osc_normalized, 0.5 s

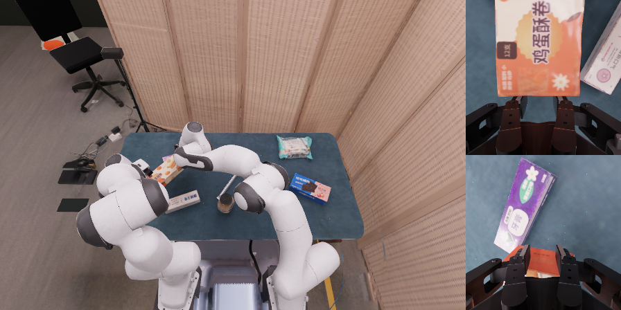R 566 319 121, 7 33 -94, -56 -77 -31, 33. L 374 474 117, 13 -9 -99, -60 -80 -1, 34. Camera -160 18 1243, 57 1 -82, 6 -100 2

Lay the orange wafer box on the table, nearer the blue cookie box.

[0.083, -0.651, 0.259, 0.005, 0.001, -0.030, 0.20, 0.101, -0.628, 0.261, -0.002, -0.002, -0.017, 0.20]
